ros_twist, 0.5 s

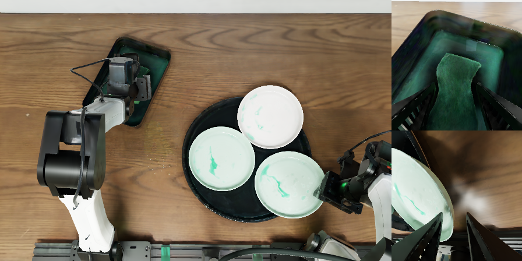R 147 -294 53, 1 20 -98, -41 -89 -19, 41. L 491 229 27, 67 1 -74, 1 -100 0, 71. Camera 27 29 905, 33 1 -94, 1 -100 -1

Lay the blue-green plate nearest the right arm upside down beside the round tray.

right_twist: {linear: {x: 0.000, y: 0.000, z: 0.000}, angular: {x: 0.00, y: 0.00, z: -0.01}}
right_gripper: {position: 0.040}
left_twist: {linear: {x: 0.000, y: 0.001, z: -0.001}, angular: {x: 0.00, y: 0.00, z: 0.00}}
left_gripper: {position: 0.057}
